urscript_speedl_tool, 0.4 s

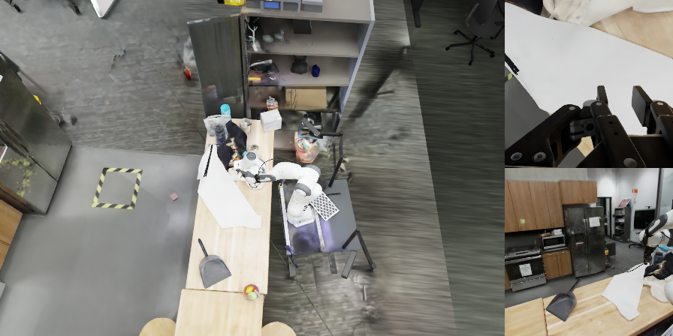R -111 2510 1234, -26 96 6, 75 24 -62, 30. Camera 2787, -1 89 46, 100 1 0

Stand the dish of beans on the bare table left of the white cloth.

speedl(in_tool([0.254, -0.124, 0.014, -0.16, 0.11, 0.56]), a=5)
rq_move(168)
